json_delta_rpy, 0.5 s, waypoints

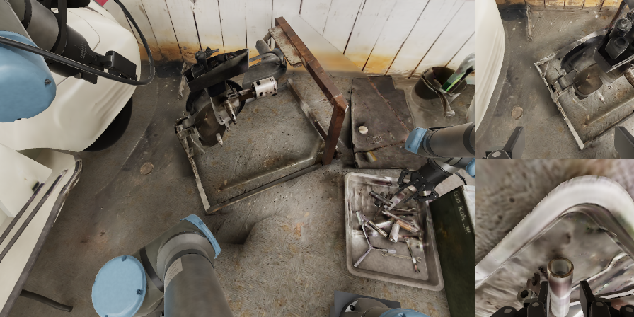R 451 -496 36, -35 34 -87, -70 -71 0, 34. L 372 346 603, 46 -1 -89, 3 -100 2, 88. Camera 33 4 944, 48 14 -87, 17 -98 -7

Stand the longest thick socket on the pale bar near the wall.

{"right": {"position": {"x": 1.1, "y": 1.6, "z": -8.8}, "rotation": {"roll": -0.2, "pitch": 0.0, "yaw": 0.0}, "grip": 0.39}}
